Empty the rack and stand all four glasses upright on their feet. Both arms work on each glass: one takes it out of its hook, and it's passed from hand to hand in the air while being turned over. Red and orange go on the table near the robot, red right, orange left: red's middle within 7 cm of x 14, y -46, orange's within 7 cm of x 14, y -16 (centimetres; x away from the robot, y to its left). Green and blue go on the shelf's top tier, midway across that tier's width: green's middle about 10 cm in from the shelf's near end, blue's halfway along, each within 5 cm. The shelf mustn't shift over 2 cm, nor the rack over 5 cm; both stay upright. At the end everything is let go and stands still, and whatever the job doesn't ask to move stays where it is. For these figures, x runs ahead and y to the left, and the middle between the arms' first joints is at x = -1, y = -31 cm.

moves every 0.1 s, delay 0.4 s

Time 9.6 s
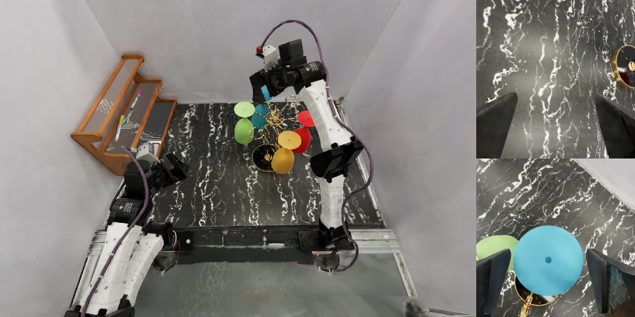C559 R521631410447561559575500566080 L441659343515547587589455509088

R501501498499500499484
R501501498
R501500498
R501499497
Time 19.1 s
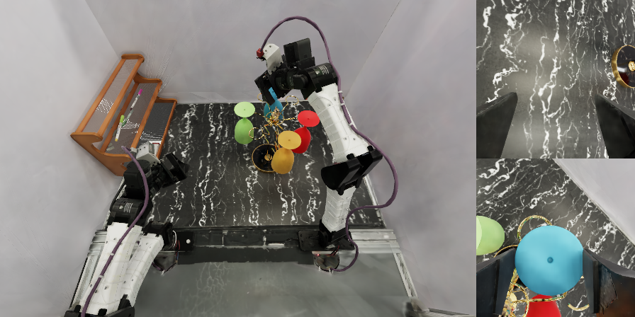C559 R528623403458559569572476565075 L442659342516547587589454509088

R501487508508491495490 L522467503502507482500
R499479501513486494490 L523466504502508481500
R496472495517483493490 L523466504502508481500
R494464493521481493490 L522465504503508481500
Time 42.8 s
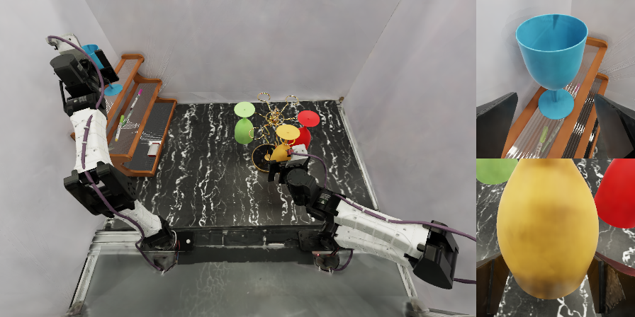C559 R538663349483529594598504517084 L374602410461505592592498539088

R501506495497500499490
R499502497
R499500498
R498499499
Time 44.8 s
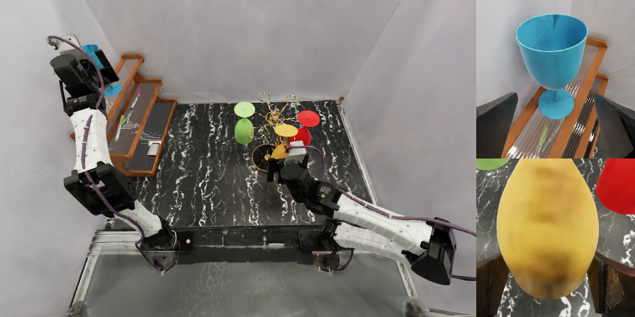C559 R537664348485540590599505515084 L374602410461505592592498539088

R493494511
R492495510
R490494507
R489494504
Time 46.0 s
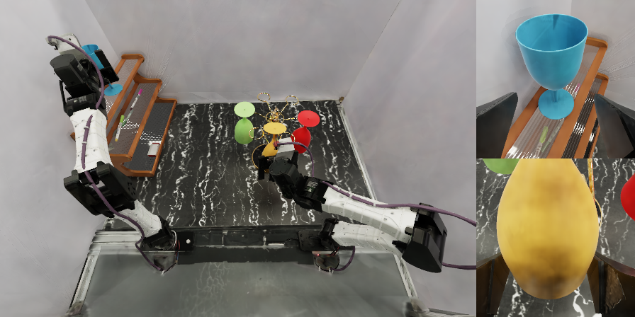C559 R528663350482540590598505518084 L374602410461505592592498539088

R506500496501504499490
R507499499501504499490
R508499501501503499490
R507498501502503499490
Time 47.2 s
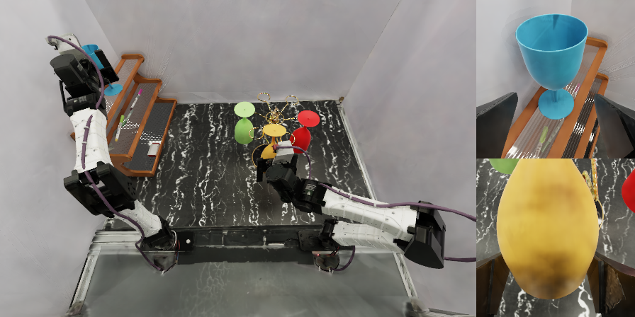C559 R528662348484539591599506515084 L374602410461505592592498539088

R500504499
R500504499
R500505499
R500504499
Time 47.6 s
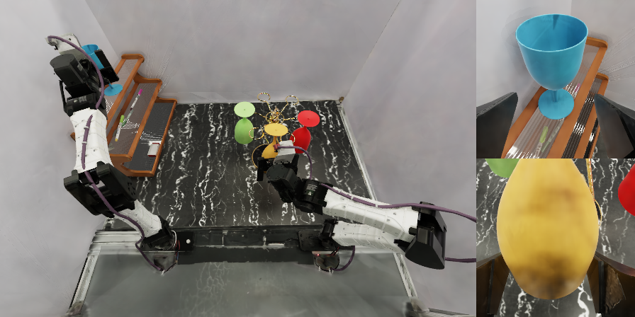C559 R528662348485538591599506514084 L374602410461505592592498539088

R501504499
R500503499
R500503499
hold
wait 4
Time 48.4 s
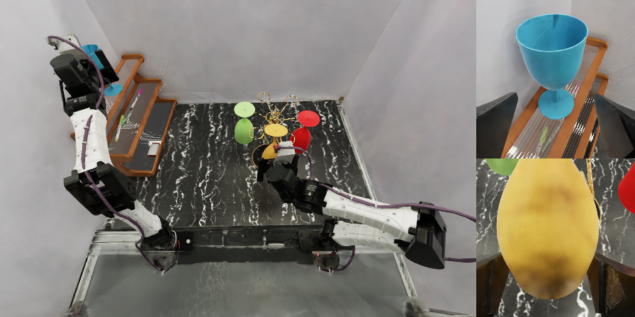C559 R529663347485539591599505514084 L374602410461505592592498539088

R500500497 L507498497500503504500
R500500494 L514495494501506507500
R501500487 L524491489502511512500
R504500482 L531482486504515516500
R505500476 L538475483506518521500
R506500474500503498490 L541472483508520523500
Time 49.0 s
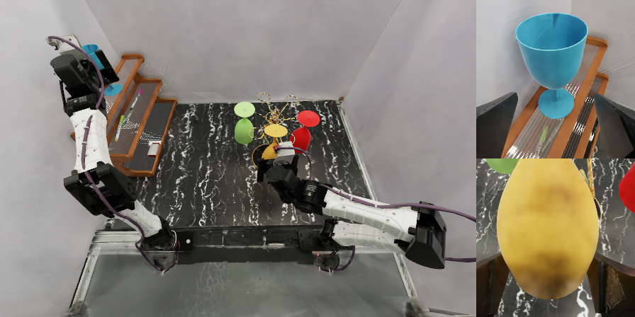C559 R528663347484539591599505515084 L375604409462507592592499538088

R503501470499503498490 L544476483508521524500
R501499468499504498490 L546479485507522525500
R493484473496503504490 L545483487507521524500
R485469480494502509490 L543485487507521523500
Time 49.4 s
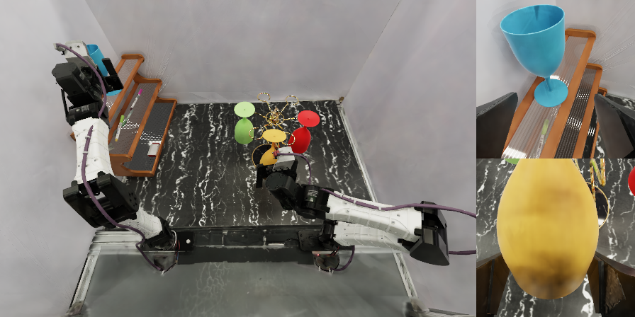C559 R526663339480539590598507518084 L382602403474501596596510526088

R486465489494503511490 L536488490506517519500
R484465493491499513490 L537489489506517519500
R481465493489495514490 L539490487507518520500
R483472495490495511490 L533493490505515516500
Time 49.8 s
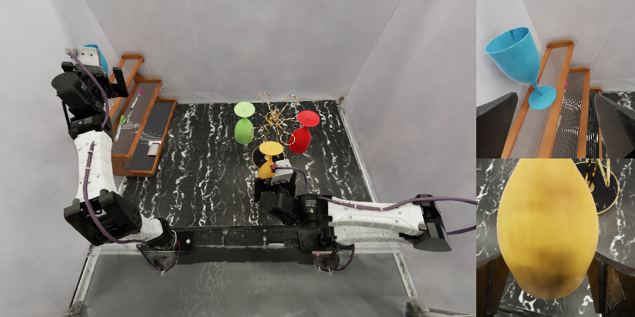C559 R521661329477542587597512520084 L395597396495492600595530507088

R480467497489493514490 L535493487506516518500
R479465499488491515490 L538492485507517519500
R476461500486488518490 L544496482508519521500
R474456500486486520490 L548495479509520522500
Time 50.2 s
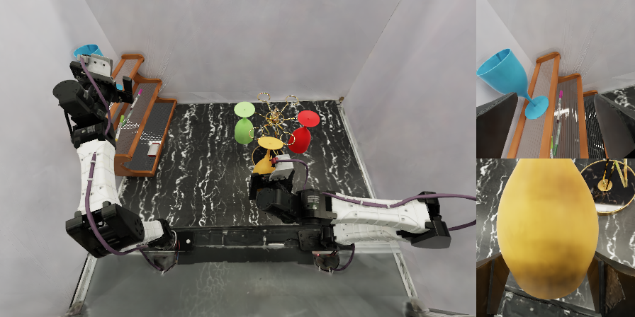C559 R516653327470545584595524521084 L403596392509489599591542496088

R472458499486484521490 L548495478510521522500
R471458499487482522490 L547496478510521522500
R470458500487482523490 L546499479509521522500
R469458500487481524490 L546502479509521522500
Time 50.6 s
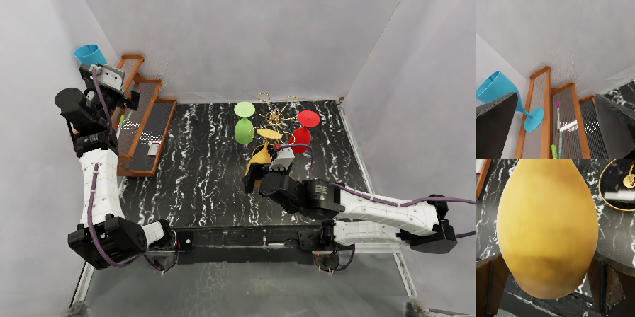C559 R511644328457550575588543522084 L415593385529485594580559485088

R468457500488481525490 L545505479509521522500
R468456500488480526490 L543508478509520521500
R469454501488481527490 L542510478509520521500
R470450501488481528490 L541512478509520520500
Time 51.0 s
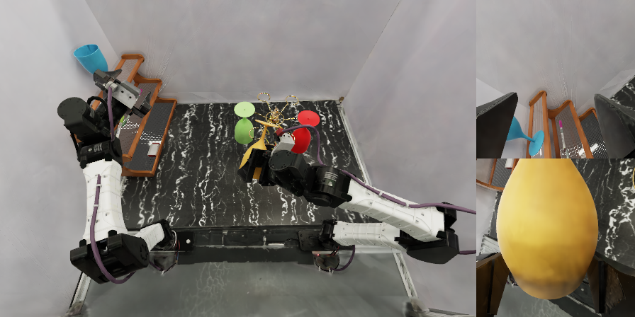C559 R506637331441551563576560523084 L429591377550484585563575477088

R471446501489481529490 L540514478509521520500
R473443501490480529490 L538518478508521519500
R474440501490480529490 L537520478508521517500
R476437501491479529490 L537522477507521516500
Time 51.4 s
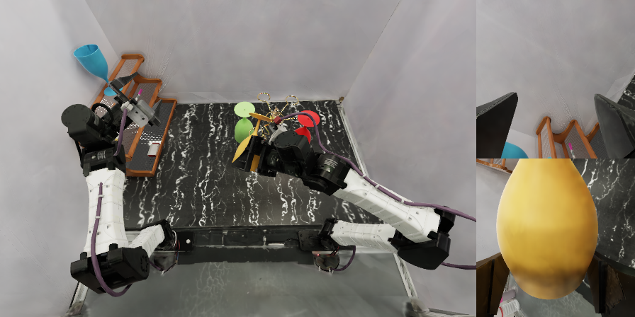C559 R500632334426547548561576519084 L441591368568486572542588478088

R478436501491479529490 L537522476508521515500
R481435501492479529490 L537520476509521514500
R484435501492479527490 L538520478508520512500
R488438500494480525490 L536520482506518510500
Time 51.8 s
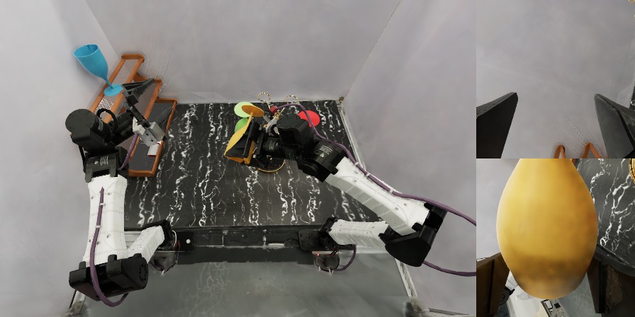C559 R494625337414538534545589513084 L450592361581491558524595482088

R491442498496482522490 L531519488504515508500
R496449496498485518490 L525517494502511506500
R499455495500487515490 L521515498501508504500
R501459496501489513490 L518513500500506503500
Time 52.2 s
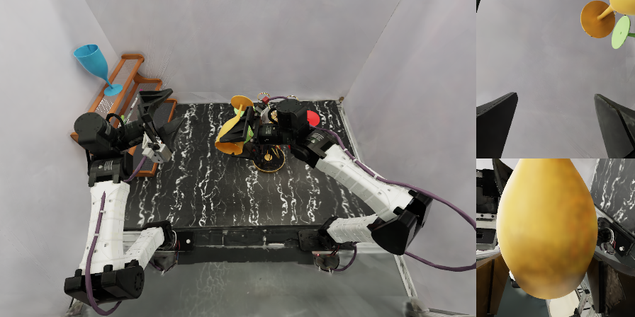C559 R488615340404523518524597504084 L462594352592495539508599492088

R502464497502490512490 L515512503498504503500
R502467498503491510490 L512513506497502502500
R503470499504492509490 L510512508496501502500
R503470499504493509490 L509510508497500502500
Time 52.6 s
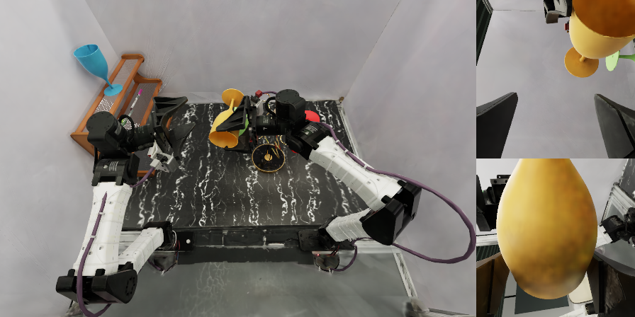C559 R486608341401511508511599498084 L470596347596498527503600499088

R504471499504494509490 L509510508497500502500
R504472499504494508490 L509509507497500502500
R504475499505495507490 L506508508497500501500
R505477498506496506490 L504508509496499501500
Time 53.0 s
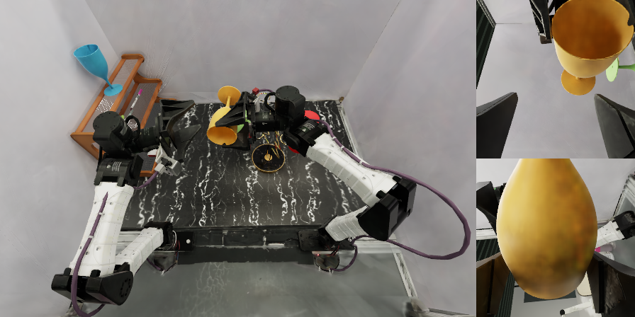C559 R485605341400507503507600495084 L473596346597499524501600500088

R505479498506496505490 L502507510496498501500
R505480498506496504490 L502507510496498501500
R505481498506497504490 L502507510496499501500
R505481498507497504490 L502507509496499501500
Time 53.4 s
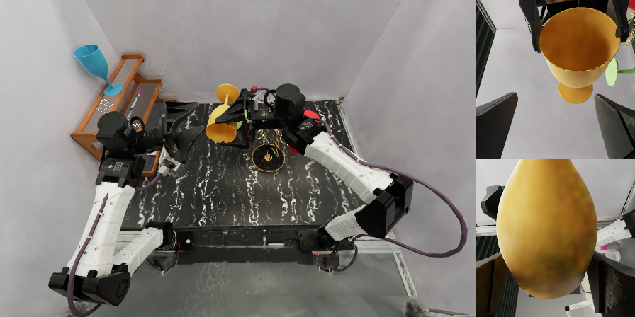C559 R485603341400504501504600493084 L474597345597499523501600502088

R505485498506498503490 L501506508496499501500
R503490498504498502490 L501503505
R502496499503499501490
L500496499
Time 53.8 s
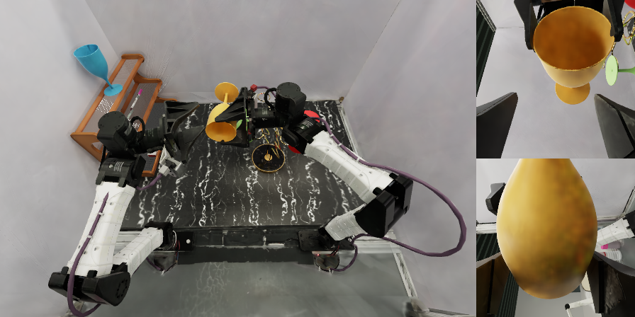C559 R486601341400503500503600495084 L475598346597500524500600501088

L500495497
R500502501 L500496497
R499502501 L500498498
L500498498
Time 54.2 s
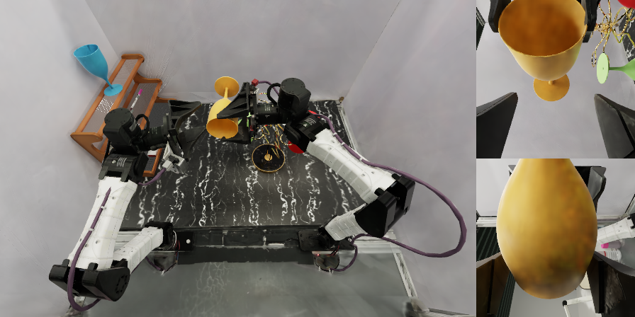C559 R486598341400500498500600498084 L475600349597502525499600496088

L500498498
L500498498
L500499498
hold
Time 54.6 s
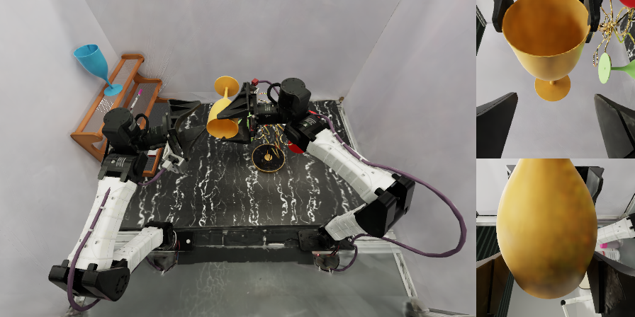C559 R486598341400500498500600500084 L475600349597502525499600497088

hold
hold
hold
hold
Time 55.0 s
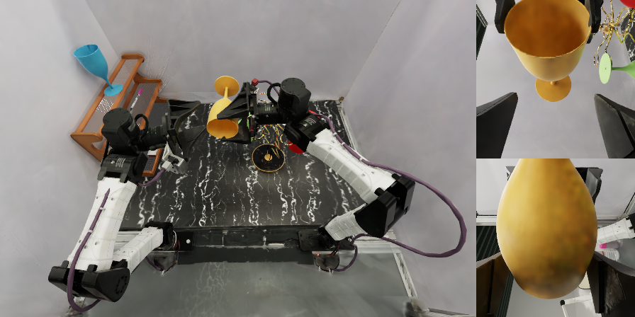C559 R486598341400500498500600500084 L475599348597501525499600497088

L506498502
L512496502
L523494505
L529494509499499499500
L529497513498497500500
L525500516498495500500
L519500517499494500500
L515501516499494500500
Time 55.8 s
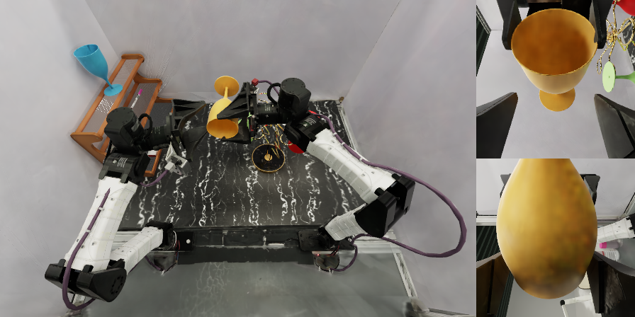C559 R486598341400500498500600500084 L483597346598501520500600499088

L512496512501495499500
L510495510502496499500
L506495508502497499500
L503496507501498499500
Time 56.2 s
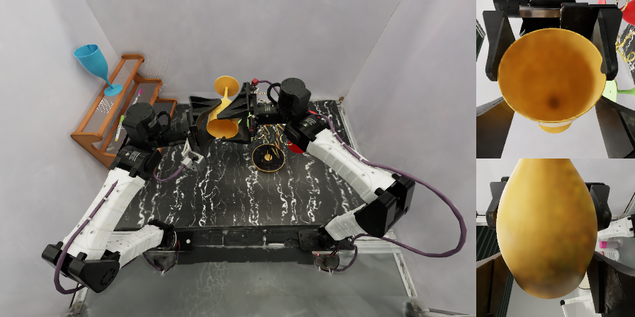C559 R486598341400500498500600500084 L490599349598503521498600495088

L501495505502498499470
L501495504502498499470
L501496504501499499477
L501497504501499499479
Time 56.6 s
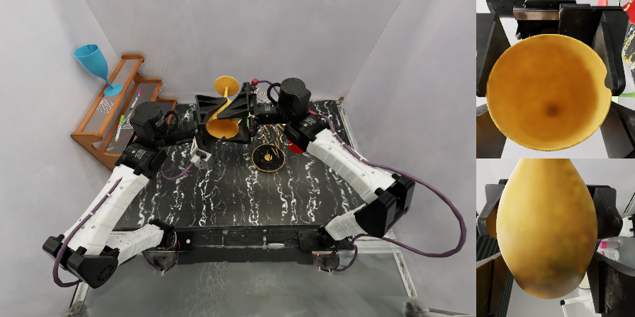C559 R486598341400500498500600500084 L492599351597503523498600495088

L501497503501499499479
L500497503501499499479
L500497502
L500497502
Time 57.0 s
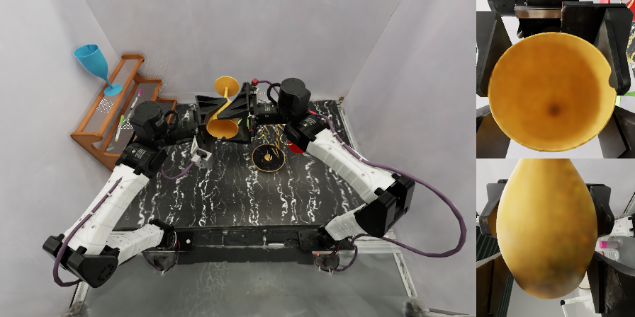C559 R487598341400501498501600500084 L492598351597502523499600496079

R500500500499500500514 L500497502
R500500499499500500506 L500497501
R500500499499500500505 L499497501
L499498499
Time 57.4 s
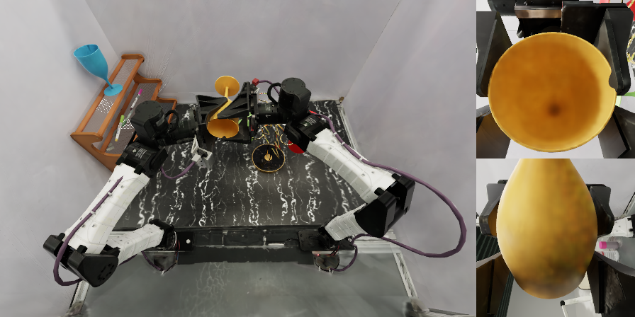C559 R487598341400501498501600500084 L492598351597502523499600496079

L499500497
L500500497
R507501499 L500500497
R513501499 L500500497
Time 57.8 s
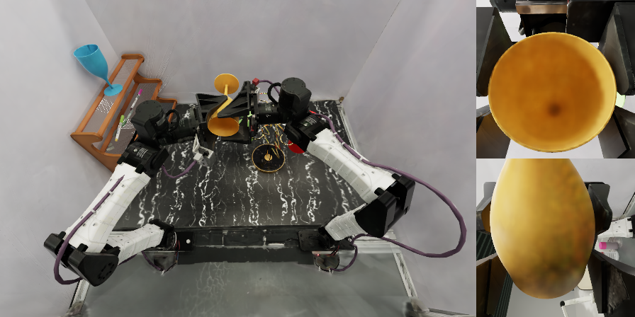C559 R487598341400501499501600500088 L492598353597501525500600497079

R526501499501499500500 L493501496
R538501498 L487501494499501500490
R548502497503500500500 L482503491497501500490
R552504493505500500500 L478507489495501500490
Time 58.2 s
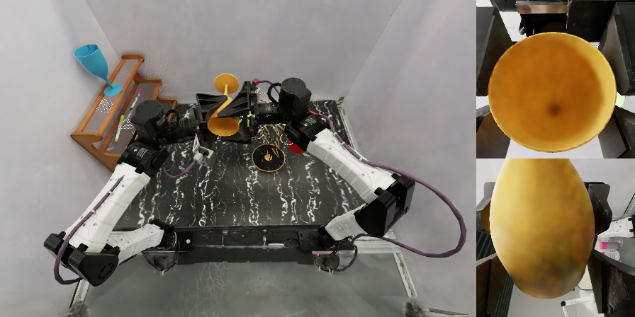C559 R487598341400500499500600499088 L492598353597501525499600497079

R545503488507498500500 L481513489493501500490
R543504484511498501500 L486526491487502501490
R543508483513498501500 L489538494482502502490
R544513484514499500500 L489543496479501502490
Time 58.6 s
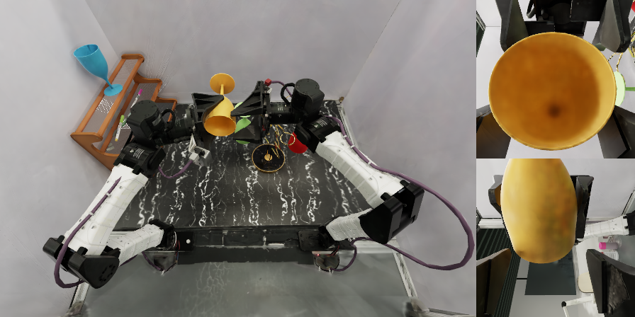C559 R501600343400501504501600498088 L487595351597499526501600498080

R544515483517500500500 L491546495477500502490
R542516482520501499500 L492547494475500501490
R540519481520501499500 L494547493475500501490
R538522483521503498500 L494549494473500501490
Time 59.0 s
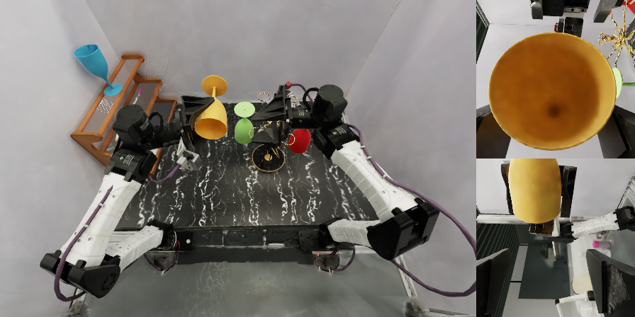C559 R514603341400500507500600506088 L483598348597501526502599490080

R537525485523504498500 L494551494472499501490
R530523487521503497500 L495548494474500501490
R530525490522504496500 L494551492472499500490
R529527493524505495500 L493552491471499500490
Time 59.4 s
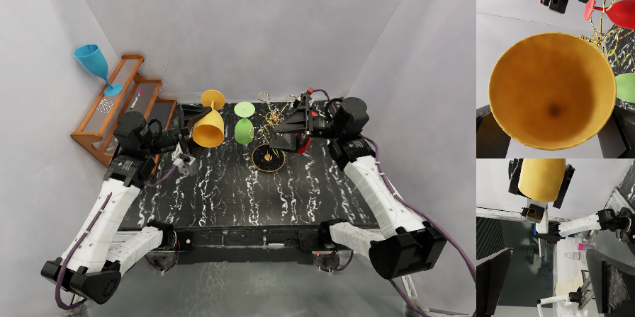C559 R525608338401499513501598519088 L482605346596504526503597475080

R523523495519504496500 L494546492475499500490
R523526498521505495500 L494547490473500500490
R524526500523506494500 L494550489472500500490
R528533505525509492500 L493557487468499500490
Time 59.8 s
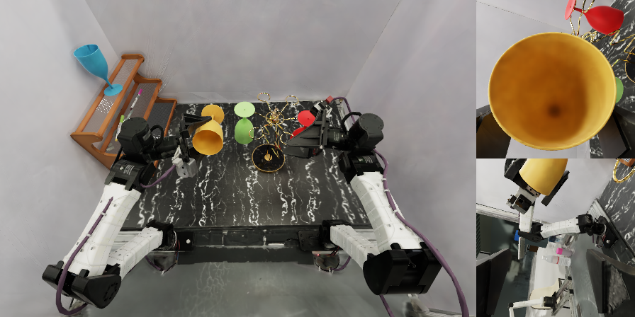C559 R536617336403498522507592538088 L480615344596509527504589455080

R530535510526511491500 L493561485466499499490
R519522506521507492500 L495548487473500499490
R518524508521506491500 L496547486473500499490
R519526510522507491500 L496546485473500499490
